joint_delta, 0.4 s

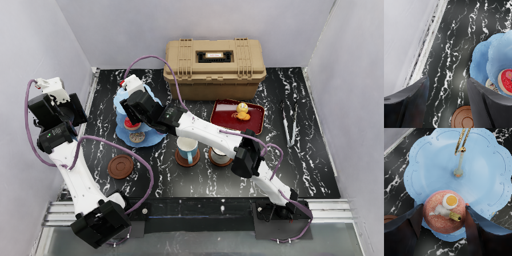R joints 66 133 134 -29 24 11, 328 241 235, 71 56 -42, 62 -78 2, 52. L joints 34 60 67 -38 14 8, 277 443 286, 84 27 -48, 31 -95 1, 49. Camera -184 20 947, 51 2 -86, -1 -100 -3

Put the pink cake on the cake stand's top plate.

R493514506547482484497 L500500500500500500501
